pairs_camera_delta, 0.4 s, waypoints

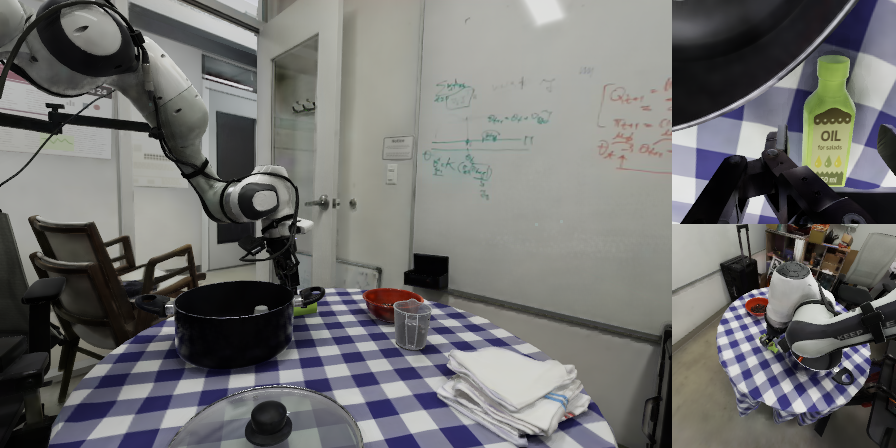R -125 190 880, 11 98 16, -46 -10 88, 62. Camera 338, 3 -99 -10

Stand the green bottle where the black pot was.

position x=+6 y=+38 z=+10 rotation rx=+0.7 ry=+0.0 rz=-0.9 grip=-1
